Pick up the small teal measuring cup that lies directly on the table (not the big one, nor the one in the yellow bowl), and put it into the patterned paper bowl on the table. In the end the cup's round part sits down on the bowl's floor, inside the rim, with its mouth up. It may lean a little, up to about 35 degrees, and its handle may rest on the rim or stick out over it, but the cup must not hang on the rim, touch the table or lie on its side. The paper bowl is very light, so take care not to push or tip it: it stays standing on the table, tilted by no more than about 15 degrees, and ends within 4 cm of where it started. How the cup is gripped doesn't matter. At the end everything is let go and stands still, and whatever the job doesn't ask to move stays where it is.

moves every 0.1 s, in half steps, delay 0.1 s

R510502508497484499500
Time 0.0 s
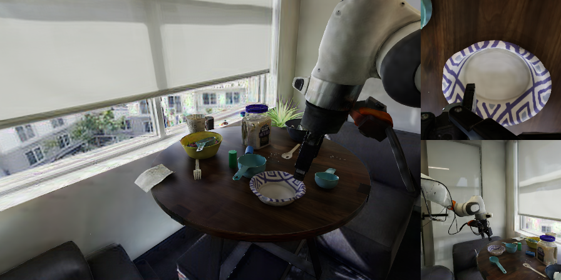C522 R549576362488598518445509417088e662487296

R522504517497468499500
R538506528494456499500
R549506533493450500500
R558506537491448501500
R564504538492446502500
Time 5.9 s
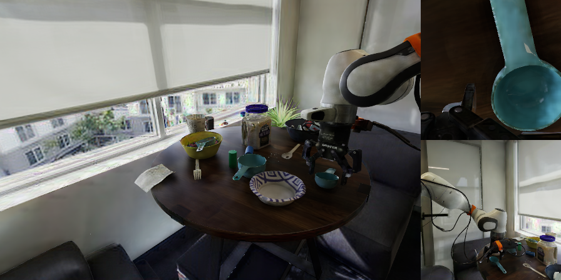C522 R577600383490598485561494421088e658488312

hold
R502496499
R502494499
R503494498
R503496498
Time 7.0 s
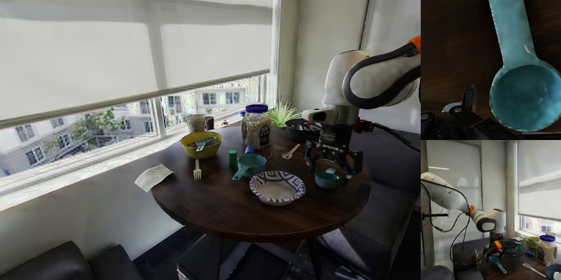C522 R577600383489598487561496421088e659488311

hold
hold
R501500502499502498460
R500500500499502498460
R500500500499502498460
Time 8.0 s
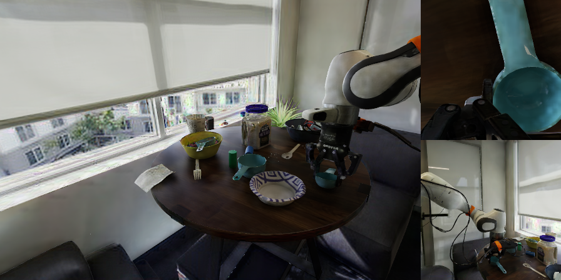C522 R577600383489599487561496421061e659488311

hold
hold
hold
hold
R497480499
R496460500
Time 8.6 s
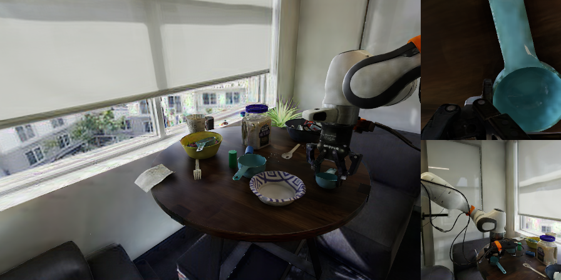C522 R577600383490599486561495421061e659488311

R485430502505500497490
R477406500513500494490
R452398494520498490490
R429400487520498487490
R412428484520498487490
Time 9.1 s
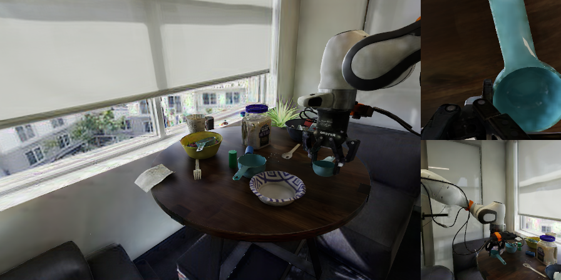C522 R573588382493599490560496420061e660487309

R404456486518498487490
R411482493516498488490
R410502499515498486490
R412510502515500486490
R425510504513500487490
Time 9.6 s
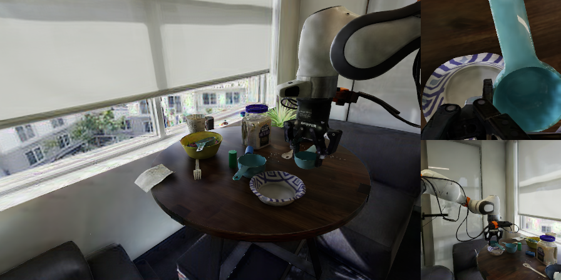C522 R557580377499600499560500420061e654488310

R432510504514498489490
R440508506514498489490
R447508505514498489490
R458506505511498491490
R464508506512498493490
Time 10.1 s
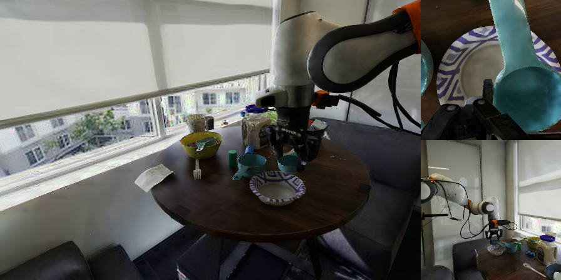C522 R546581376506600506560502420061e645489313

R469508507512498493490
R473510505512498493490
R473510502510498494490
R476508503509498495490
R479510504507498496490
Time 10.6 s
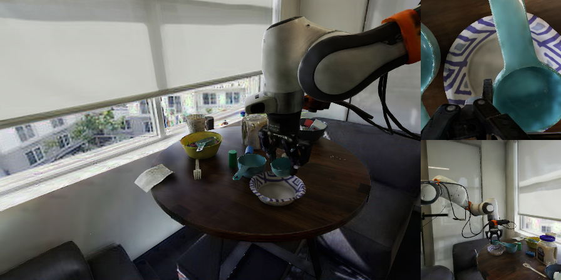C522 R542583376509599511560503420061e641490315

R482512504505498497490
R484512505505498497490
R487508506505498497490
R487504506
R489502505
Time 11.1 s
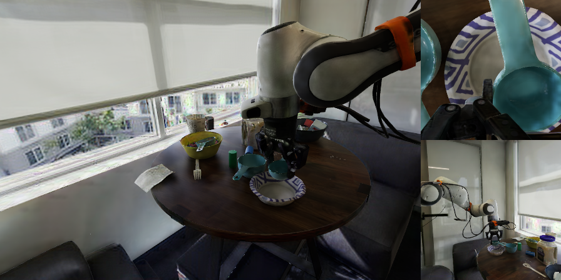C522 R541585376510599512560503420061e639491315

R489500505
R490500504
R492502502
R494502501
hold
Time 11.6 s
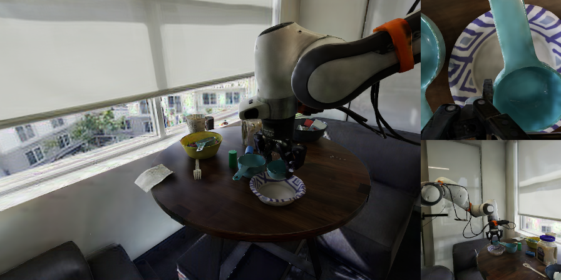C522 R540585376511598513561504421061e638491316

hold
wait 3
R502516503
R503530505
R504546507
R503554505
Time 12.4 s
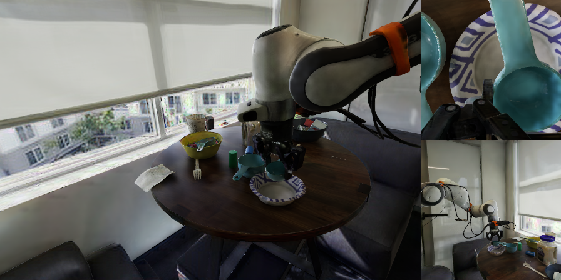C522 R540587377512598513561503421061e637492316

R500550504
R500544504
R499536503501500506490
R499532503501500506490
R499524503501498506490
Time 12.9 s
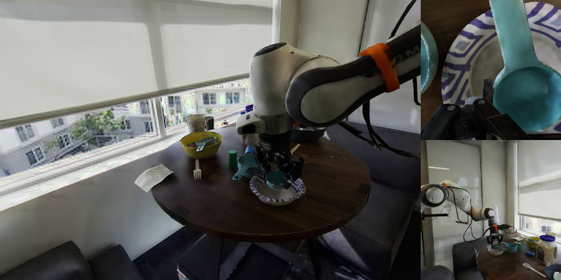C522 R540594377514598513560502420061e634493318

R499524503501498506490
R500524504501498506490
R500524504501500506490
R500524504501500506490
R500522504501500506490
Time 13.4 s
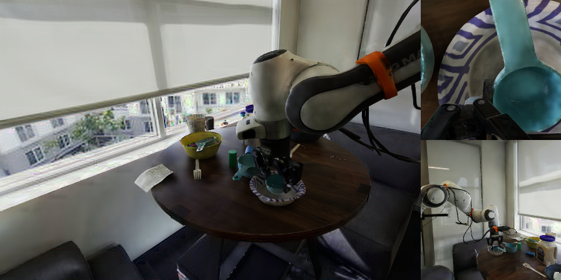C522 R540597377513598513561502420061e634493318

R501518502501500506490
R501514502501498506490
R501510502503498505490
R499508503503498505490
R499508503501500506490
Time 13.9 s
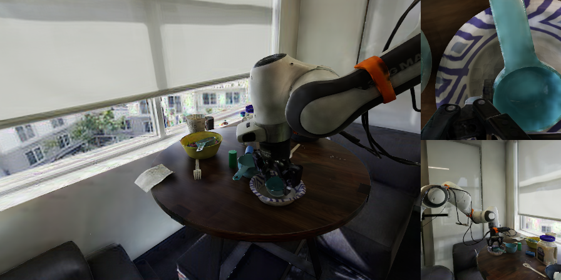C522 R540599377513598513561502421061e633494318

R500508500501500506490
R503506501
R504502500
R504500500
R503500498
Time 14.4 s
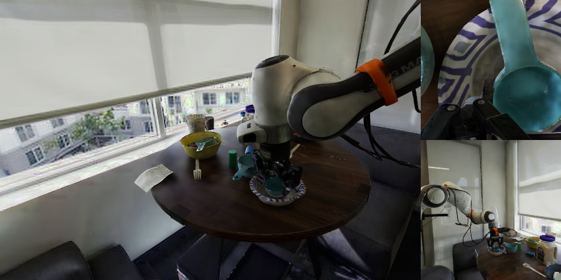C522 R540599378511598514561504421061e633493318

R505500497
R505500497
R503500498
R503500498
hold
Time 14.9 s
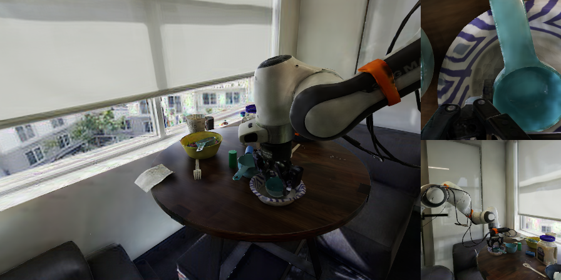C522 R540599378510598514561505421061e634493318

hold
hold
R502500496499500498517
R502498496499500498517
R501494497499500498517
R501488497500500500511
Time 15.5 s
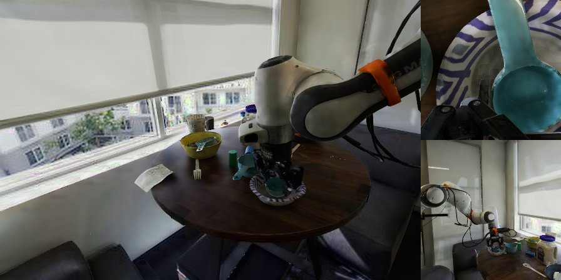C522 R540600378511598514561505421072e634493318

R498468501
R498448501
R500424500500500500510
R497404499499500498510
R494400501499500498508
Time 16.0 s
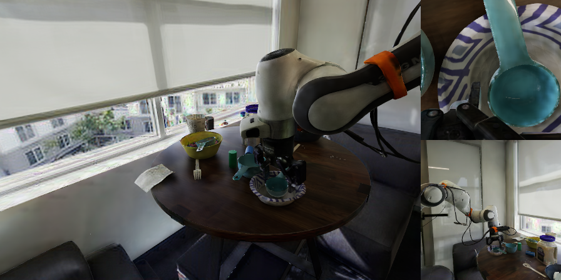C522 R541595377511598514560505420084e636492317

R491402501
R491422501
R491438501
R489462502
R489476502496496500500
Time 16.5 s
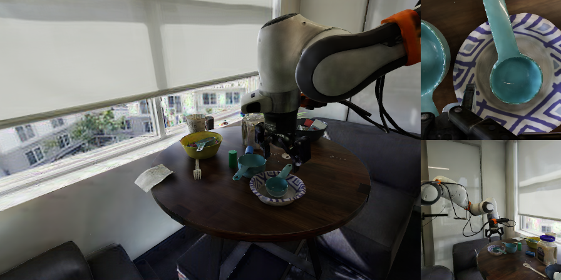C522 R541581377511598516559506420088e640491315

R489486502496496500500
R491488501494496499500
R490488499494494499500
R490488499494494499500
R488490500496496500500
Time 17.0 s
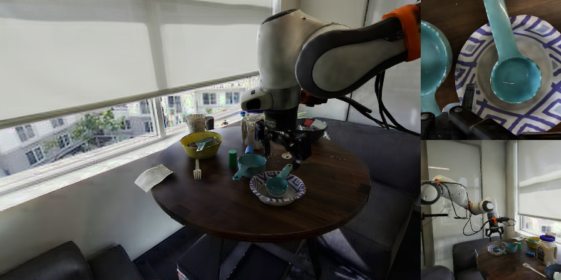C522 R541579378511598515560506420088e640491315

R488496500
R491502501
R494506501
R497506502
hold
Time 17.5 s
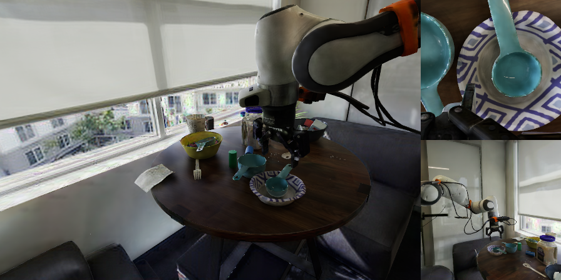C522 R540578377511598514561505421088e639491315

hold
hold
hold
hold
hold
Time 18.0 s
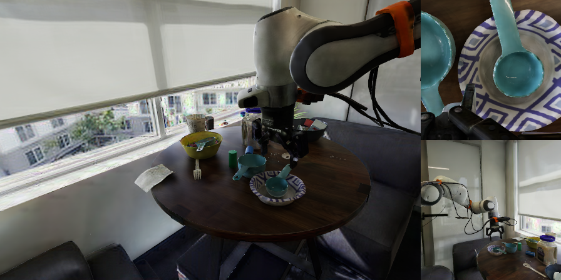C522 R540578378511598514561504421088e639491315

hold
hold
hold
hold
hold
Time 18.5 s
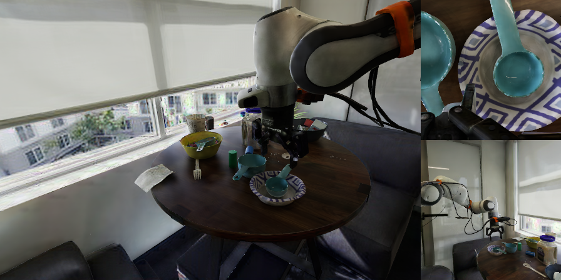C522 R540578378511598514561504421088e639491315

hold
hold
hold
hold
hold
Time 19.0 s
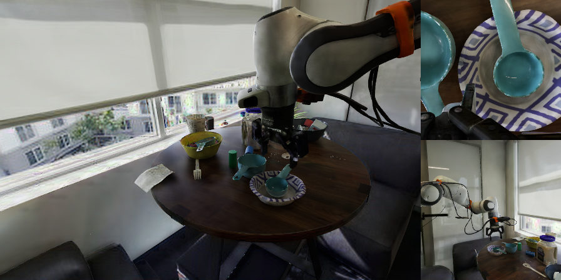C522 R540578378511598514561504421088e639491315

done
